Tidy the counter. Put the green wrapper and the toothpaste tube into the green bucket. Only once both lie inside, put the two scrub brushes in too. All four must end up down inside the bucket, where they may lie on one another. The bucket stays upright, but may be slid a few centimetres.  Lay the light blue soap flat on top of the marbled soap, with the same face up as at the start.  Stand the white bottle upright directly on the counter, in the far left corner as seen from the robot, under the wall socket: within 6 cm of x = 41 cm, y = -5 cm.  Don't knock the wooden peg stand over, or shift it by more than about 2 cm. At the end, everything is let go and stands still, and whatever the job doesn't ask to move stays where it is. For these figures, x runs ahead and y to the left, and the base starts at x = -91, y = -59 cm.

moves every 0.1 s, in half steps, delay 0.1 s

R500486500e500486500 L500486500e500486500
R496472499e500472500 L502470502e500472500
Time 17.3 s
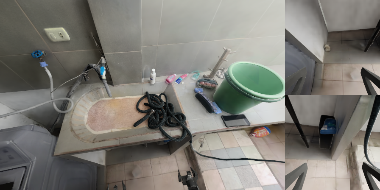C556 R585779262495554584598486515099e610754147 L447779239475555580597517519099e463753123

R496458499e500458500 L502456502e500458500
R498448500e500448500 L502446500e500446500
R498440498e500438498 L502438500e500438500
R498432498e500432498 L502430500e500430500
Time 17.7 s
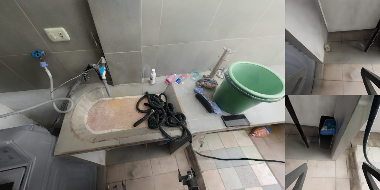C556 R585777262495554584598486515099e610751147 L447777239475555580597517519099e463751123

R498424500e500424500 L500420502e500422500
R498414502e500416500 L499414504e500416500
R498414502e498408500 L499414504e500408500
R498414502e496400497 L500416502e502400498
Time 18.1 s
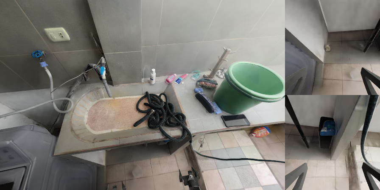C556 R586771262496554584598485514099e610748147 L448771239475556579597516519099e462748123

R496414501e494392497 L498414502e504392499
R496414501e492386497 L500414502e506384499
R496414501e490378496 L499412504e508378499
R496412501e489370496 L499412504e510370500
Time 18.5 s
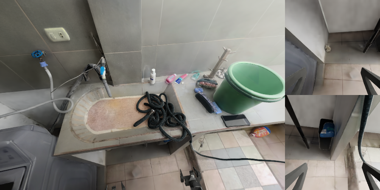C556 R586764262496555584598486514099e611745147 L447765239475556579597517519099e461745123

R495426503e487378496 L499426504e512378500
R495438503e483384495 L499438506e514384500
R495438503e481376495 L499436504e516376501
R496444501e481382495 L499442504e516382501
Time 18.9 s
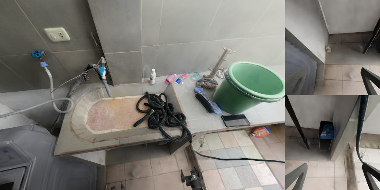C556 R586760262495554584598486515099e612742147 L448760239475555580597517519099e461742123

R496436501e481374493 L499434504e516374501
R496442501e481380495 L497440504e516380499
R495434503e481372495 L499432504e516372501
R496440501e481378495 L497438504e516378499
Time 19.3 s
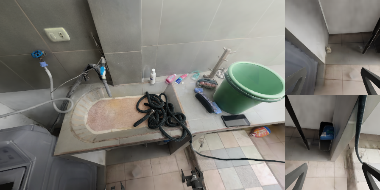C556 R586757262496554584598486515099e612739147 L448757239475556579597517519099e461739123

R495444503e481384495 L497442504e516384499
R495438503e481376495 L497436504e518376499
R496444501e481382495 L497442504e518382499
R496436501e481374495 L497434504e518374499
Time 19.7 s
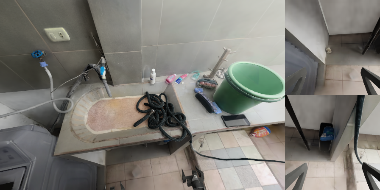C556 R586754262495554584598486515099e612736147 L448754239475555580597517519099e461736123

R496442501e481380495 L497440504e518380501
R495434503e481372495 L497432504e518372501
R496440501e481378495 L497438504e518378501
R495446503e481384495 L497444506e518384501
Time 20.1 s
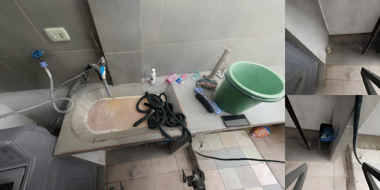C556 R586751262496554584598486515099e612733147 L448751239475556579597517519099e461733123

R495438503e481376495 L497436504e518376501
R496444501e481382495 L498442502e518382501
R496436501e481374495 L497434504e518374501
R496442501e481380495 L497442504e518380501
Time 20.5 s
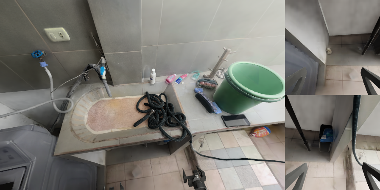C556 R586747262495554584598486515099e612730147 L448748239475555579597517519099e461730123

R495434503e481372495 L497432504e518372501
R496440501e481378495 L497438504e518378501
R495446503e481384495 L497444504e518384499
R495438503e481376495 L497436504e518376501
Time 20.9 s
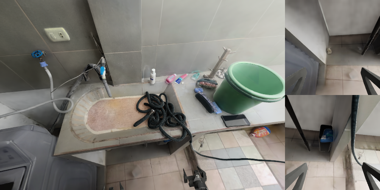C556 R586745262495554584598486515099e612727147 L448745239475555580597517519099e461727123

R498444502e483382495 L497442504e516382501
R496436501e481374495 L497434504e518374499
R496442501e481380495 L497442504e518380499
R495434503e481372495 L497432504e518372501
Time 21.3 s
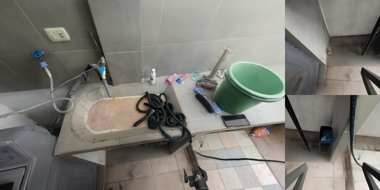C556 R586742262495554584598486515099e612724147 L448742239475556579597517519099e461724123

R496440501e481378495 L497438504e518378501
R495446503e481384493 L497444504e518384499
R495438503e481376495 L497436504e518376501
R496444501e481382495 L497442504e518382501
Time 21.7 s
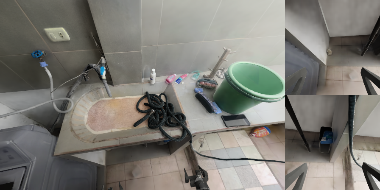C556 R586738262495554584598486515099e612721147 L448739239475555580597517519099e461721123

R496436501e481374495 L497434504e518374501
R496442501e481380495 L497442504e518380501
R496434501e481372493 L497432504e518372501
R496440501e481378495 L497440504e518378501
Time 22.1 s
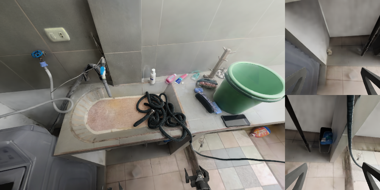C556 R586736262496554584598486515099e612718147 L448736239475556579597517519099e461718123

R495444503e481384495 L497444504e518384499
R495438503e481376495 L497438504e518376499
R496444501e481382495 L497444504e518382501
R496436501e481374495 L497434504e518374501
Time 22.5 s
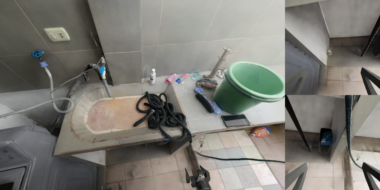C556 R586733262495554584598486515099e612715147 L448733239475555580597517519099e461715123

R496444501e481380495 L497440504e518380501
R495442503e481380495 L497440504e518380501
R496450501e481386495 L497448504e518386501
R496454501e481392495 L497452504e518392501
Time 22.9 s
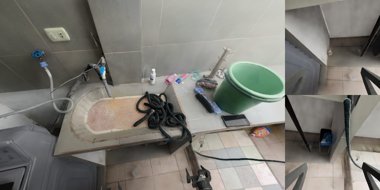C556 R586729262495554584598486515099e612712147 L448730239475555580597517519099e461712123

R496462501e483398495 L498460502e516398501
R498468500e483404493 L496464501e516404501
R498470498e485410493 L498466500e516410501
R498470498e485416495 L498466500e516416501
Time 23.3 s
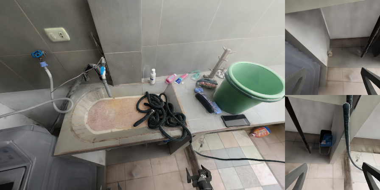C556 R586728262495553584598485515099e612709147 L447729239475555580597517519099e461709123

R496470497e485422495 L500466500e514422500
R496468499e485428495 L498466500e512426500
R500466500e489432496 L500468500e510432500
R502466500e492438497 L500466500e508438499
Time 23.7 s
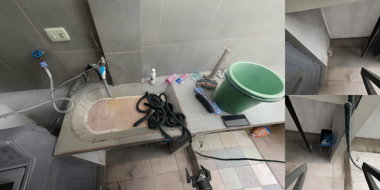C556 R585729262495554584598486515099e611706147 L447729239475555580597517519099e462706123

R504466499e494442497 L500466498e508444499
R500466500e494448497 L500466500e506448499
R500466500e496454499 L500466500e504454501
R498468500e498460500 L500468500e502460500
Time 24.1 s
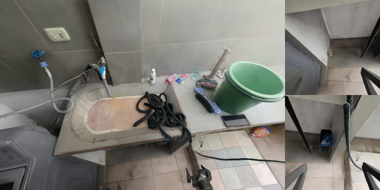C556 R585728262495554584598486515099e610703147 L447728239475555580597517519099e462703123

R500470500e498466500 L500468500e500466500
R500474500e498472500 L502474500e500472500
R500480500e498478500 L502480500e500478500
R500486500 L502486500
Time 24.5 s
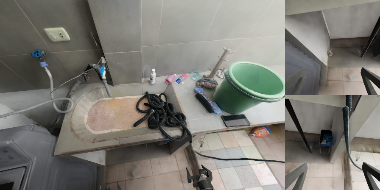C556 R585725262495554584598486515099e610701147 L447726239475555580597517519099e462701123

R500490502 L500490502
R498492502 L502492502
R498492502 L502492502
R498492502 L502492502
R498492502 L500492502
R498492502 L502492502
R500494502 L502494502
R498494502 L502496502
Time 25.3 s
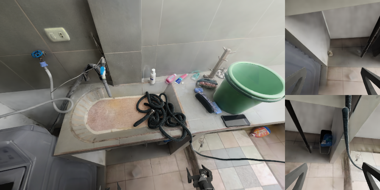C556 R585725262495554584598486515099e610700147 L447725239475555580597517519099e462700123

R500494502
R500496500
R500496500
hold
R518484503505498495500 L506492501501506506500
R535472506510498490500 L514486500500514512500
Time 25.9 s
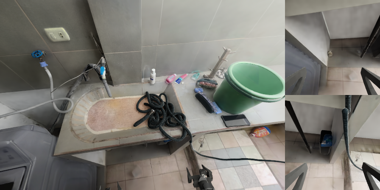C556 R585724262494553585598486516099e612700147 L448725240476554580597517518099e461700123

R562454506517496481500 L522474502499522518500
R583446504520496475500 L524470500501526520500
R591434499521494469500 L530468501502532523500
R587426499522492467500 L533470499500536524500
